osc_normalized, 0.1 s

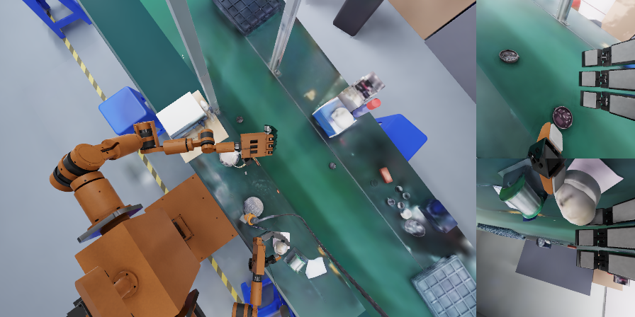R 369 -376 76, 60 -76 -25, -75 -42 -51, 50, tips -131 -48 136, -163 -118 129, -125 -135 130, -101 -159 117. L 609 158 45, 6 48 -87, 96 23 19, 63, tips -134 55 132, -156 127 129, -130 154 129, -106 179 117. Camera 424 53 1168, 5 8 -100, 81 -58 -1

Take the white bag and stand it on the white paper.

[0.041, 0.026, -0.034, -0.042, 0.076, 0.000, 0.14, 0.000, 0.000, 0.000, 0.000, 0.000, 0.000, 0.000, 0.000, 0.000, 0.000, 0.000, 0.000, 0.012, -0.002, -0.030, -0.016, -0.013, 0.002, -0.03, 0.000, 0.000, 0.000, 0.000, 0.000, 0.000, 0.000, 0.000, 0.000, 0.000, 0.000, 0.000]
